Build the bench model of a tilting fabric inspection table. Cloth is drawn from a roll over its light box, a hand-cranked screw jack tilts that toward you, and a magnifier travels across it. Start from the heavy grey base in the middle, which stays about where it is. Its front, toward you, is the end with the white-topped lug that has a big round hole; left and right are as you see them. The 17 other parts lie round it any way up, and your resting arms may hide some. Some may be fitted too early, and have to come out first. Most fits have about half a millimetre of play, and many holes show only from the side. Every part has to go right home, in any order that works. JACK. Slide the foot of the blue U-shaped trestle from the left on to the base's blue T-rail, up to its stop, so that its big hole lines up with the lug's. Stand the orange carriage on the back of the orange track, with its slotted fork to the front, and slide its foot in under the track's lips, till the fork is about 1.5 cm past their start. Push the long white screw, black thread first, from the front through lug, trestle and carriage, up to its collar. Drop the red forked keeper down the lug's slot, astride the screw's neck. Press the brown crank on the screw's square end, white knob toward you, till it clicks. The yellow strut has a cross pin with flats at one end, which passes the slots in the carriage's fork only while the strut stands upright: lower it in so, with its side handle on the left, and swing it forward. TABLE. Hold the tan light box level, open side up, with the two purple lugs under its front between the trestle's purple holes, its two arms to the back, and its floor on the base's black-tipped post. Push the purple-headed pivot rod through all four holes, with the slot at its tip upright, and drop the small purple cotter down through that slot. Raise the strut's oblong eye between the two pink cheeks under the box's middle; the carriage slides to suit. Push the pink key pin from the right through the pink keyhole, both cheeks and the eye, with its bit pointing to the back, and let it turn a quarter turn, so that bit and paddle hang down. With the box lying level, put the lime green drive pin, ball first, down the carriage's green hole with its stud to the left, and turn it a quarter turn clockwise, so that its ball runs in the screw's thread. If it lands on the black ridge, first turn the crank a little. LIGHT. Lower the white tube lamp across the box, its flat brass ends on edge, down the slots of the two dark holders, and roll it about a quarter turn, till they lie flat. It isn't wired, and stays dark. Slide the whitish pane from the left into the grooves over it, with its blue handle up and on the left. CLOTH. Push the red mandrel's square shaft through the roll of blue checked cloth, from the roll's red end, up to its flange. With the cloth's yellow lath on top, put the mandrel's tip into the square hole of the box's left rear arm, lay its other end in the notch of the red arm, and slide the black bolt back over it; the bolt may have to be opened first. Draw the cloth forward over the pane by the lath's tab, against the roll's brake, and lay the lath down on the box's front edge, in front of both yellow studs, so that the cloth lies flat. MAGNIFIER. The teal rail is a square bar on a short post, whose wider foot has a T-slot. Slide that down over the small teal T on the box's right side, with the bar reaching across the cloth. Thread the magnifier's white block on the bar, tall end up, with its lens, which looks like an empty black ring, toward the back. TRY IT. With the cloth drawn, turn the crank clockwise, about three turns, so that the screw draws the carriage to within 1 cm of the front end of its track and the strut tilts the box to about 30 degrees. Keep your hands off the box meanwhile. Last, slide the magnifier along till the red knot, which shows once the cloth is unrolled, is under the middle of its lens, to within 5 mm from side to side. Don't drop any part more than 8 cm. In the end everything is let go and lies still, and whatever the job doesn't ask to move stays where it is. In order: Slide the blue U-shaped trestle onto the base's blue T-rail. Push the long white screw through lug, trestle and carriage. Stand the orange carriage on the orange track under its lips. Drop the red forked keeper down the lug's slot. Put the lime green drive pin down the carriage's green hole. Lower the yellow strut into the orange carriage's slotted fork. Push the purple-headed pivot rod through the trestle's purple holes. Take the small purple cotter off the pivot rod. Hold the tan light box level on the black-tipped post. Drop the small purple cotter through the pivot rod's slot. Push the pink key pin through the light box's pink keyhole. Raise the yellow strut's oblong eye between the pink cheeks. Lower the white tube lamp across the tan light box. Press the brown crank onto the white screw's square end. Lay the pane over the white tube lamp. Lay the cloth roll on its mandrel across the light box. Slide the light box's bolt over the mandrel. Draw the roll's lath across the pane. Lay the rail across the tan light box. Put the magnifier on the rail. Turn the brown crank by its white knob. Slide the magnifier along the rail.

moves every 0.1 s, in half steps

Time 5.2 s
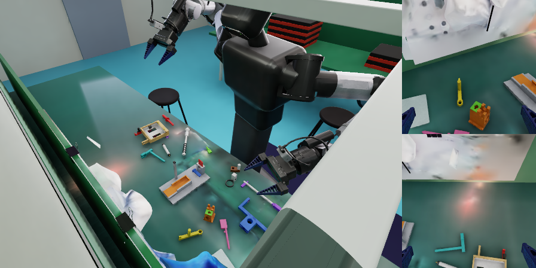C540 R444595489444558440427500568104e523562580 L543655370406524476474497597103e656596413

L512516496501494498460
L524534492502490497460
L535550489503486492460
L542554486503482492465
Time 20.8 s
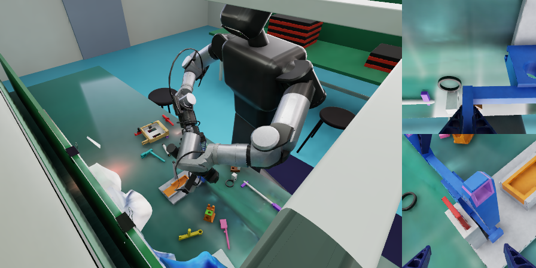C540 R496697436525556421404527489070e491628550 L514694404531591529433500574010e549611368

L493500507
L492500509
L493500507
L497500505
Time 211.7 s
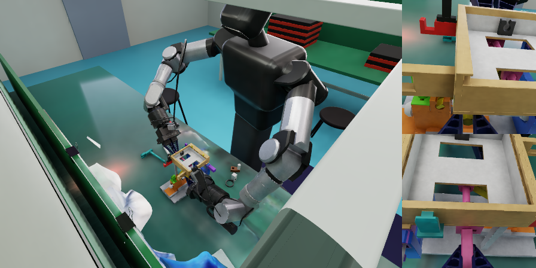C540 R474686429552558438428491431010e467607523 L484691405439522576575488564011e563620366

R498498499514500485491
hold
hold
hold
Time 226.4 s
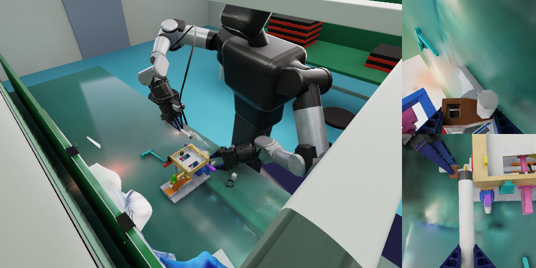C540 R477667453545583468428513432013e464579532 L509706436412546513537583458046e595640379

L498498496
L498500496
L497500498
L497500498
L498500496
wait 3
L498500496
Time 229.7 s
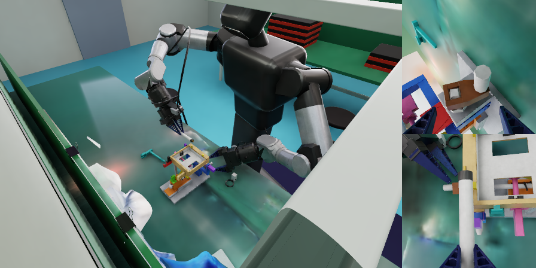C540 R479665444551580468430517430013e462583523 L512703432413548511540582458062e598637375

R507494429502500494490 L540476478506490499500
R511498431503502499490 L530480472510486499466
R515500431501502506490 L524484463515480498466
R516500434500500507490 L515482457514478497480
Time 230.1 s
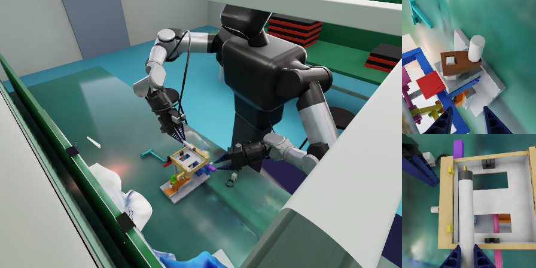C540 R482665429551580468430517431013e462585510 L518699425413549505545584470030e604633373

R513526446501500510490 L515482455517478496500
R507550455502502511490 L513484449518476497500e536478492
R506546473503502507490 L512488458513480499500e530484498
R500520488 L512490455515478498500
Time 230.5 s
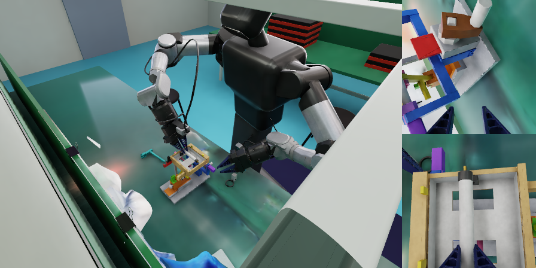C540 R484672421546583469428514432013e463587501 L521696416414550497550585488029e610629371

R497506501 L511488441521472497500
L509488434523470498500
L506488438522470500500
L503492436522470500500
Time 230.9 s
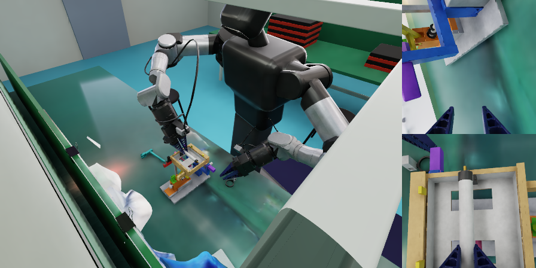C540 R484672420546583469428514432013e463587501 L523695403417554487552584514029e612623368

L501494435523470498500
L499496435523470498500
L496496436522472500500e513476491
L492496434522472500500e511476490
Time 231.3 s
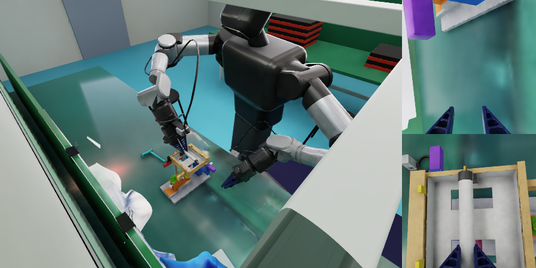C540 R484672421546583469428514432013e463587501 L523695390422558479548578539029e614618365

L495498433523470501500
L494496435523470501500
L494496435522472500500
L488492433521472501500
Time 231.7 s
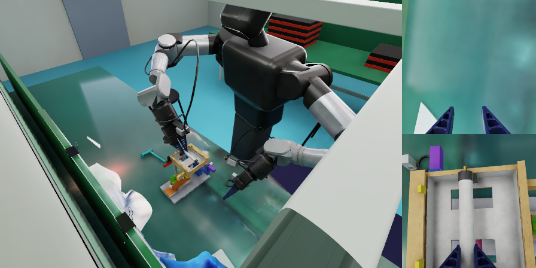C540 R484672421546583469428514432013e463587501 L524696377428564473537568563029e614612362

L491494433521472501500
L493494429521472501500
L496494429521470501500
L496490429519470500500
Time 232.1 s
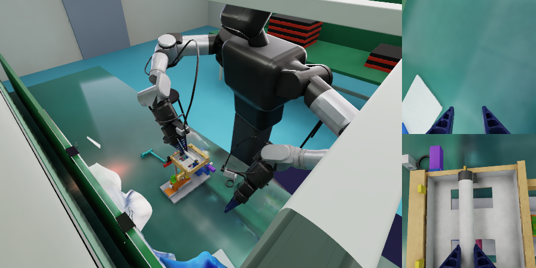C540 R484672421546583469428514432013e463587501 L524696363435569469521556580029e612606359

L497490430519472500500
L498490428521472501500
L501492427519470500500
L501490425519470500500e497474493
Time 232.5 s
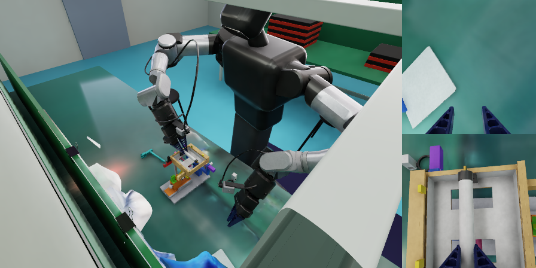C540 R484672421546583469428514432013e463587501 L525695349443575468503541591029e611598356

L501490425521470501500e499474494
L504492422519468500500
L503492424519470500500
L502492423519470500500
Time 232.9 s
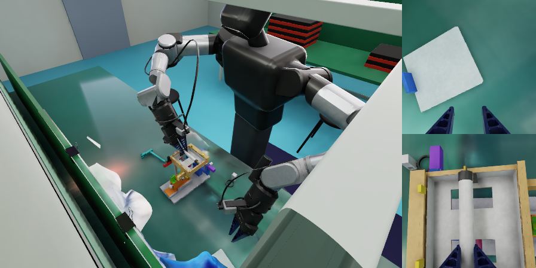C540 R484672421546583469428514432013e463587501 L526695335451581469481525595029e609593355

L504496419518470497500
L502502423520470498500
L501502420519470500500
L501506425517472499500
